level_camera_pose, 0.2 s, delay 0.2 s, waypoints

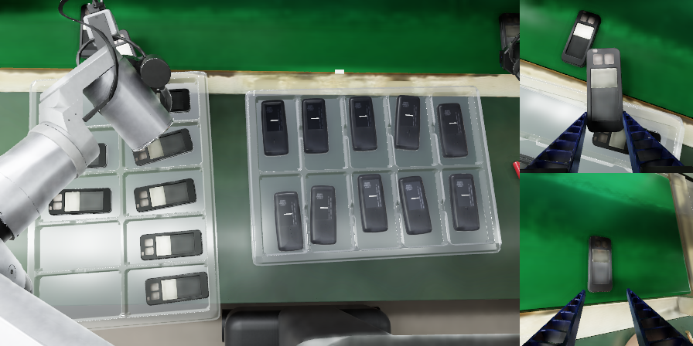R 556 791 396, 30 75 59, 93 -38 1, 56. L -188 796 326, -19 85 50, 93 0 36, 47. Camera 862, 6 98 19, 100 -6 0
R639698349530575559593462501056 L453699331481585550593500536047

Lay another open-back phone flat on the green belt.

L453702344486585551597500526035
